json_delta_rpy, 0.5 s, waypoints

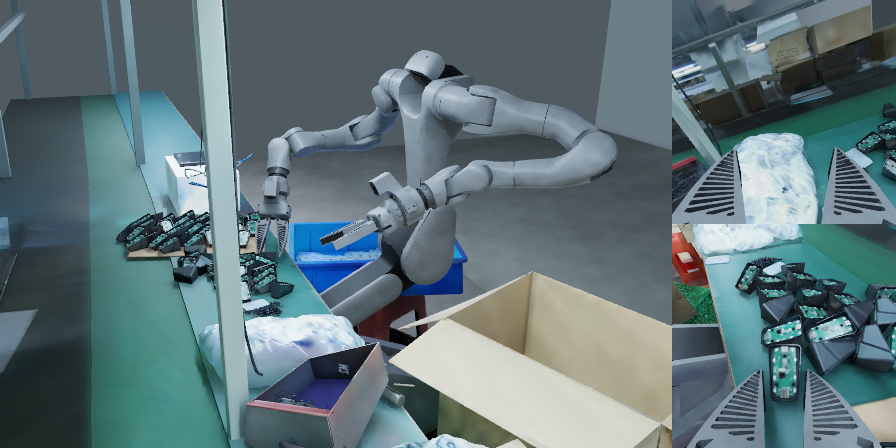R 400 -194 24, 28 58 -77, 90 -44 0, 53. L 370 260 220, 94 1 -33, -9 -95 -29, 119. Camera 883 1682 818, -33 -88 -34, -94 35 0

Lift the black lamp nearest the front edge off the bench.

{"right": {"position": {"x": 1.6, "y": 1.4, "z": 1.0}, "rotation": {"roll": -0.5, "pitch": 0.0, "yaw": 0.4}, "grip": 0.23}, "left": {"grip": 0.54}}
